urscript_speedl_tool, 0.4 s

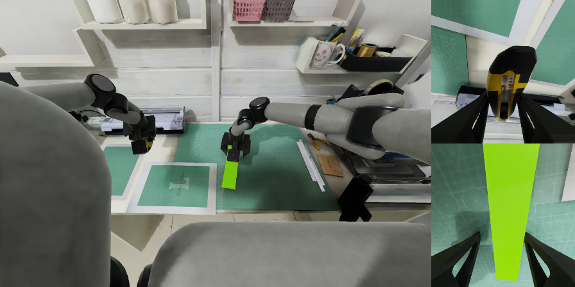R 84 531 454, 4 100 0, -98 4 19, 68. L -261 437 451, -6 96 26, -97 0 -25, 41. Base. Camera 547, 0 72 70, 100 0 0

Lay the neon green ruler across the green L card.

speedl(in_tool([-0.001, 0.018, 0.003, -0.05, -0.02, -0.02]), a=5) # right
rq_move(177) # right
speedl(in_tool([0.000, 0.001, 0.000, -0.01, 0.00, 0.00]), a=5) # left
rq_move(255) # left
set_base([0.000, 0.000, -0.005])
